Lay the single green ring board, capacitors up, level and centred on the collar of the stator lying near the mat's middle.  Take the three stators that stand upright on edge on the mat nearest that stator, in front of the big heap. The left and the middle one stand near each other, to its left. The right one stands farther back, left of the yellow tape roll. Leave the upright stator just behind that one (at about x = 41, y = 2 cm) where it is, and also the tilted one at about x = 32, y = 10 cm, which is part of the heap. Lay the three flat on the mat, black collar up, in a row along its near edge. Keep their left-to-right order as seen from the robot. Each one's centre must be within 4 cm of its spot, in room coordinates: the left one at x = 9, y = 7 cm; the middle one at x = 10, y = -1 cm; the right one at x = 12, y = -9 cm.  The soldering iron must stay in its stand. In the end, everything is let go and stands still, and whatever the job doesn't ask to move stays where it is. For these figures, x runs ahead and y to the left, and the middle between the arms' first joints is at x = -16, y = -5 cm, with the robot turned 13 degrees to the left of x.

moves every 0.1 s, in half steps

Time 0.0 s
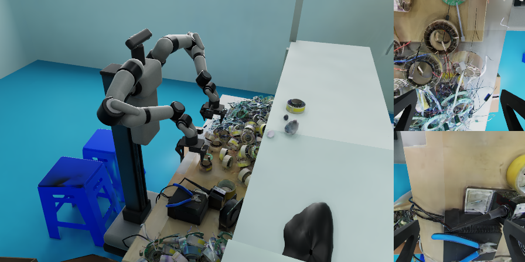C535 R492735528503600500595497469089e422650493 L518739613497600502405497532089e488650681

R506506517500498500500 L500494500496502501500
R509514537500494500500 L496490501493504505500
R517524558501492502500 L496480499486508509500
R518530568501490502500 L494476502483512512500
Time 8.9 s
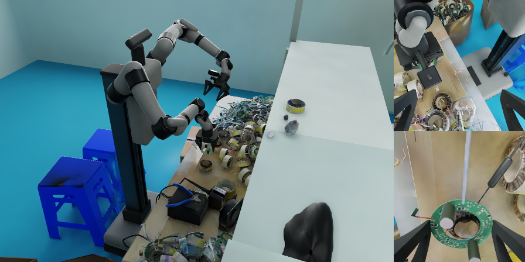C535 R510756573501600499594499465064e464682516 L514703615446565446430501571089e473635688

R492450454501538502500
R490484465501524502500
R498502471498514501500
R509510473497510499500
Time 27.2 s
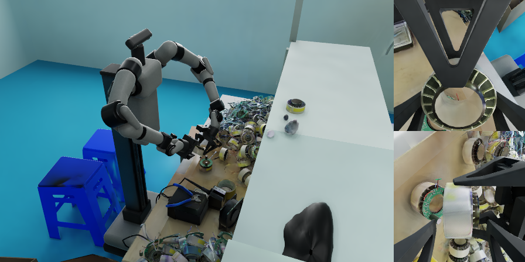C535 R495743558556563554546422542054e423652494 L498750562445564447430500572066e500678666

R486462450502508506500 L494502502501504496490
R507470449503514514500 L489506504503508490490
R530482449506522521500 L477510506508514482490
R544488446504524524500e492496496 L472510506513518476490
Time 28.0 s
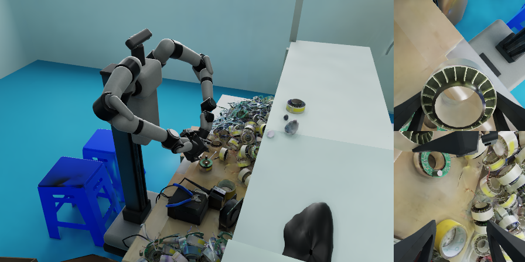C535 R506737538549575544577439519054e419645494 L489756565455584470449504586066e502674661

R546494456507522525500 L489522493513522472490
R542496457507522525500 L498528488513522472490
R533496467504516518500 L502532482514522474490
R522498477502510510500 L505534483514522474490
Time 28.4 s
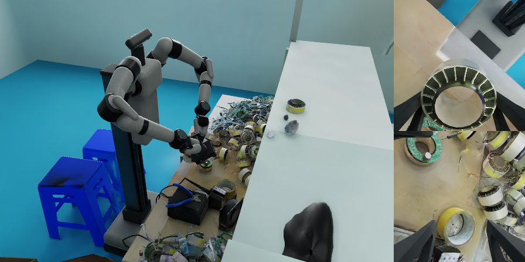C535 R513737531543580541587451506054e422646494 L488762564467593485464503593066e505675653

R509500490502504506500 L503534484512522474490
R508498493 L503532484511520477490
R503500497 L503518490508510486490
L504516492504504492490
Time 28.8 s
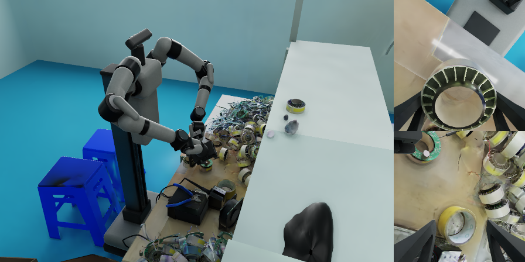C535 R514737530542581541588452505054e422646494 L487768562477597494475500597066e507677644

R503498497 L508520497502502493490
L504520501
L502516499
L504514499
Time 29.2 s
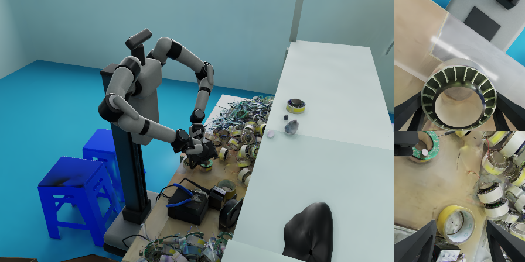C535 R514736530542581541587452505054e423646494 L488771562479598496476499597066e506678643

L504514499
L501512497
L501510496
L499510496
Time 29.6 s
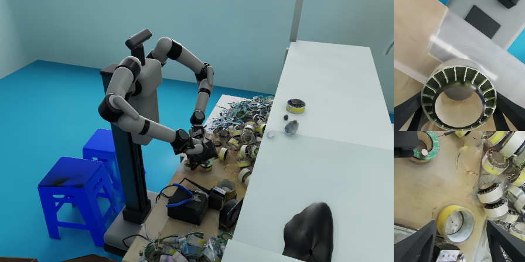C535 R514736530542581541587452505054e423646494 L488773562479598496475499597066e506679642

L499512496
L499510496
L499504496498502501509
hold
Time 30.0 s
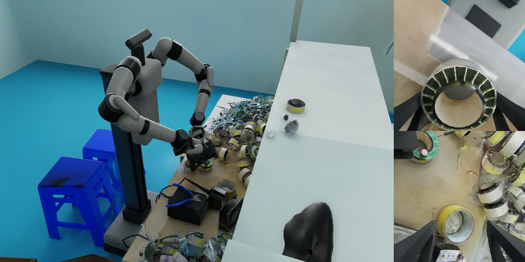C535 R514736530542581541587452505054e423646494 L488774562480598496475499597066e506680642

hold
hold
hold
L499502498497500499515
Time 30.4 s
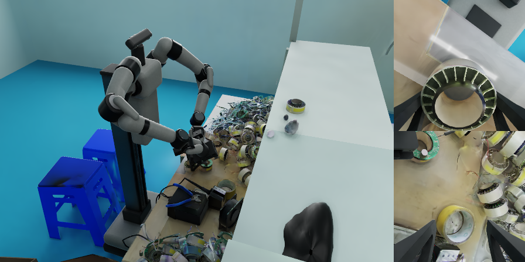C535 R514736530542581541587452505054e423646494 L488774562480598496475499597069e506680642

L500502500498500501515
L498500501500502500510
hold
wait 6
L503488501
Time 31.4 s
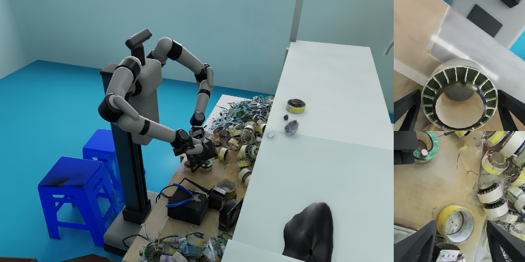C535 R514736530542581541587452505054e423646494 L488774561480598495475500597080e506680642

L504476501
L511450507499498503500
L519434517499494503500
L520452514499494503500
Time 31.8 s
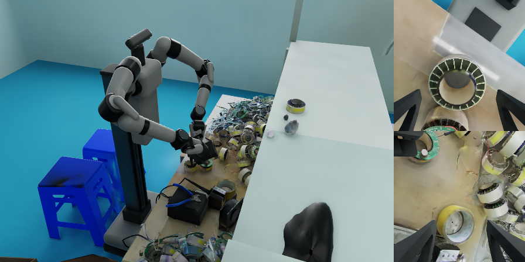C535 R514736530542581541587452505054e423647494 L489765562479598493476501597080e507674646

R504504511499504504500 L522460524496490508500
R508508523501508508500 L518456543495486515500
R508510529503506508500 L523452545495484515500
R511514553504508511500 L530450542492482514500
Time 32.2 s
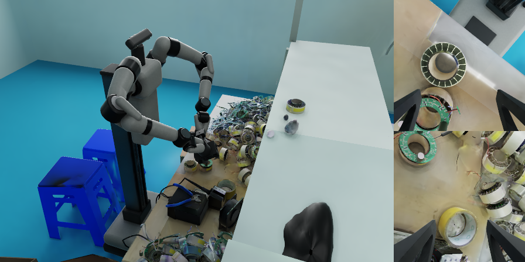C535 R516738532541583538590456499054e425648494 L492757569471595489469502595080e505668656

R516522562504514518500 L525446544489482517500
R519520574507512519500 L526448548489482517500
R519520574507514519500 L529450549491482516500
R522520571507516519500 L527448550491482516500
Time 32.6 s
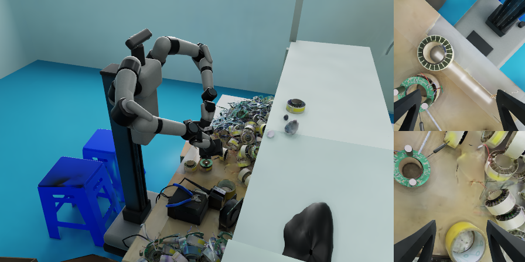C535 R521742543535587536594468486054e434652495 L495747578461590479459503591080e500660668

R519520574507514519500 L525448546491482516500
R517522575508514521500 L528448547490480514500
R518524572508516521500 L526444548489480517500
R520524567507514519500 L525446546491482516500
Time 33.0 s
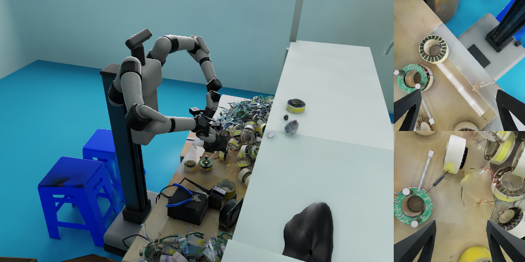C535 R525745557527589537595482474054e445660499 L498737587453582468449505586080e493652677

R520526565505514519500 L528448547491482516500
R520524567505516519500 L525448551491484516500
R518522568507516519500 L526450554493482515500
R512526555505510513500 L524452549495484515505
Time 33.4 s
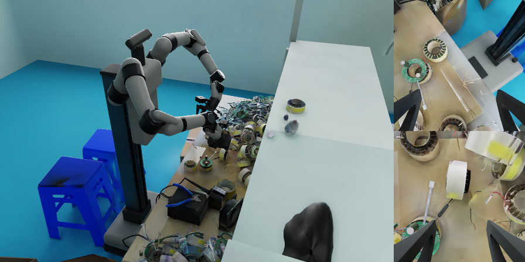C535 R529750568518591538593496464054e455668504 L502727596448574458440503580081e486646682

R510530535502506506500 L521458541494486513505
R507528525499504504500 L521464533495488510500
R506522517 L517470528496490508500
R509514518500502500500 L514474520496492506500
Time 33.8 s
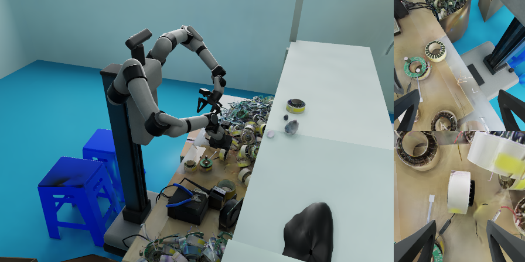C535 R530754573516591539593500462054e459672508 L504721602446569452435502576084e481642685

R506510511 L512482515498494505500
R504512505 L511484513498494505500
R503512503 L509484512497496503500
R503512503 L509486512499496503500
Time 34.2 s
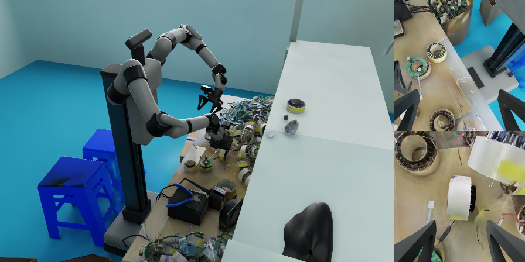C535 R530756574516591539592501461054e460674509 L505718604445566449433501574084e480641686

R503510503 L508488510
R503508501 L509488507499496503500
R504508501 L509486507
R503510501 L510486509497496503500
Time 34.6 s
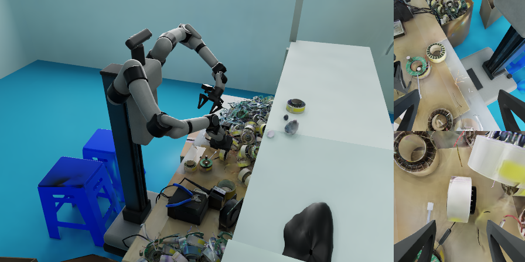C535 R530757575516591539592501461054e461675510 L505717605444565448432500573084e479640686

R503510501 L509488507
R503506501 L508492505
R503504501 L505494502
L504494501
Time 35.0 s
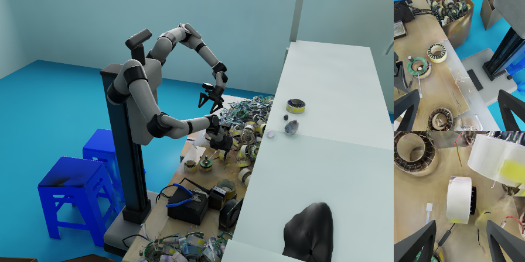C535 R531758575516591539592501461054e461675510 L506716606445564447431500573084e479640686

L504494501
L504494501
L503496501
hold
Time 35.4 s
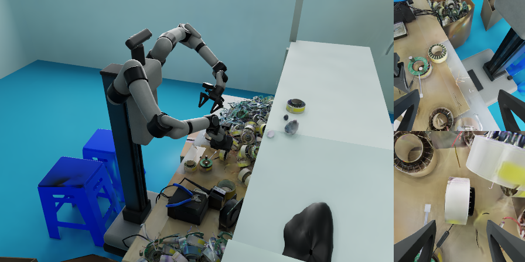C535 R531758575517591539592500461054e461676510 L506716606445564447431501572084e478640686

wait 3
R499504503501504502500
R498510505501508502500
R498518511501512502500
R499518515503514501500
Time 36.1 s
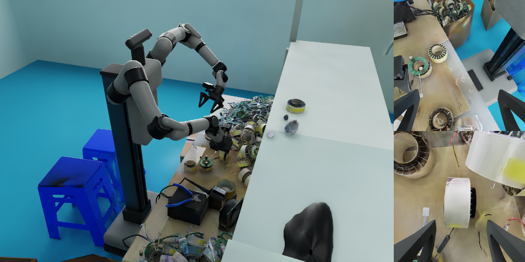C535 R531761576519591537590499456054e461679511 L507716606445564447431500572084e478640686

R502520516503508501500
R503520514
R505512507
R505508507
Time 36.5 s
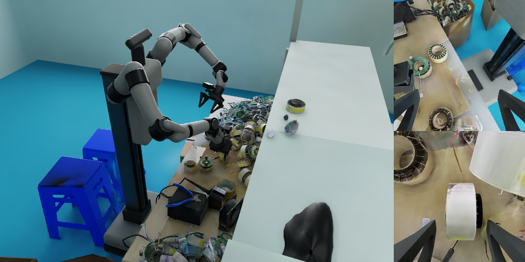C535 R531765578519591537589500454054e462682513 L507716606445564447431501572084e478640686

R506508506
R505510507
R503510508
R502506506
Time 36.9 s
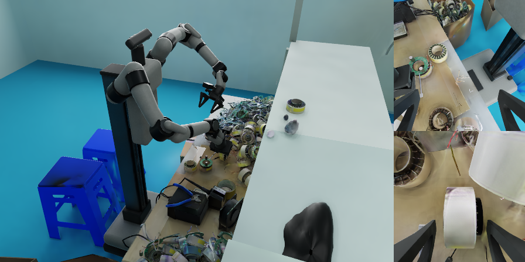C535 R532767579519591537589500454054e462683515 L507716606445564447431501572084e478640686

R504506505
R504506505
R502506506
R501502504500500500472
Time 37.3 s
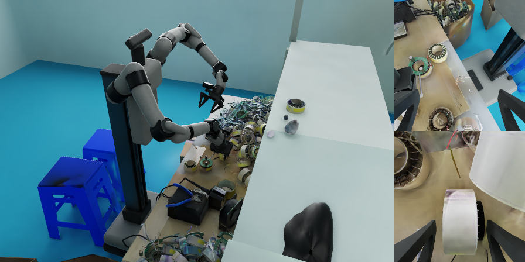C535 R532768580519591537589500454048e463684515 L507716606445564447431501572084e478640686

R503498501500500500472
R502498499500500500484
R502498499500500500489
R502498499500500500489
R502498499500500500489
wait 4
R497494499
R496488499
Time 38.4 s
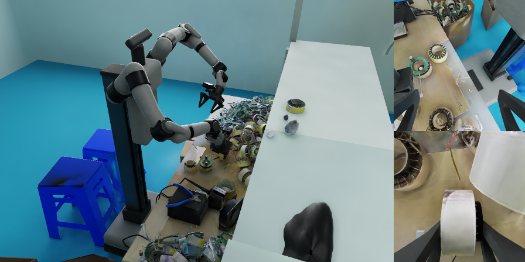C535 R532768580519591537589500454038e462684515 L507716606445564447431501572084e478640686

R484472497
R476456498501498497490
R476448492498490488490
R473454484493484481490
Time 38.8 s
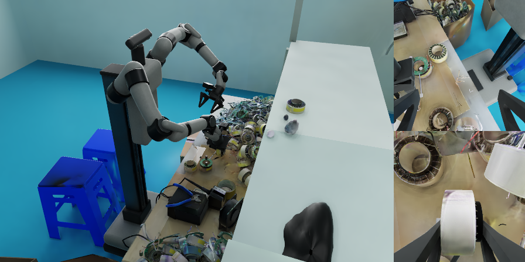C535 R527761580521590538591497458038e460680511 L507716606445564447431501572084e478640686

R472464481494478477490
R477466478492476473490
R479466478492476471490
R476464481491474469490
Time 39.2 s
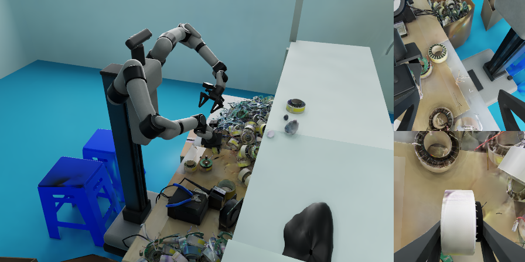C535 R521755577530588537594478475038e453672505 L507716606445564447431501572084e478640686

R477464483492474471490
R478466480492476471490
R479472482493476470490 L502508489
R475480484493474470490 L503516478
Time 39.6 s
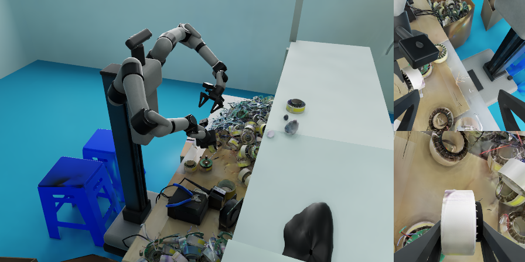C535 R516751574540583539591459494038e447665501 L506716605444564447431501572084e479640686

R477488485492476473490 L505530456
R480488486493480475490 L508544442
R486486492498484482490 L506540447
R485488493498484482490 L506540447
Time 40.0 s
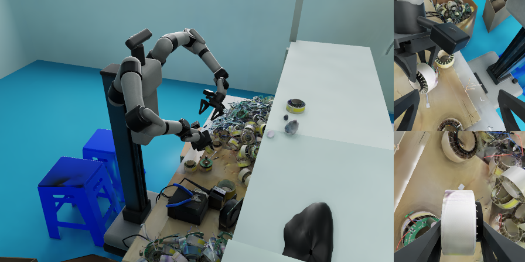C535 R512750572546578542584446508038e443661499 L507722596444563446431501573084e486647683

R486490490494482479490 L510544441
R481494490496484482490 L508544442
R484492491496484482490 L505542438
R485490488494482479490 L508544440
